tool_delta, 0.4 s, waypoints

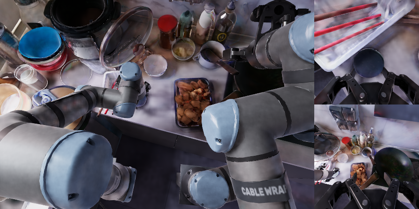R 239 488 317, 6 88 47, 100 -2 -8, 88. L -119 896 339, 0 100 1, 61 -1 79, 86. Camera 900, -4 94 34, 100 4 0

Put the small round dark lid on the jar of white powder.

L491494395501500500460
